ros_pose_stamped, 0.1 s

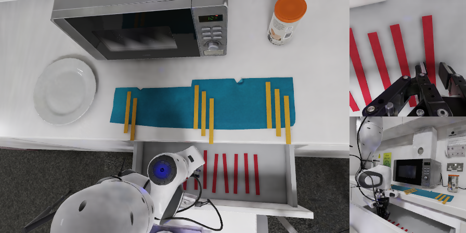R 283 -57 -178, 0 -1 -100, 17 99 -1, 26. Camera 293 -198 714, 20 21 -96, 5 -98 -20
pose: {position: {x: 0.2834, y: -0.0566, z: -0.1784}, orientation: {x: 0.085, y: 0.996, z: -0.003, w: 0.001}}
gripper: {position: 0.0258}

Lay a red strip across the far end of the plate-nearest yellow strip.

gripper: {position: 0.0231}
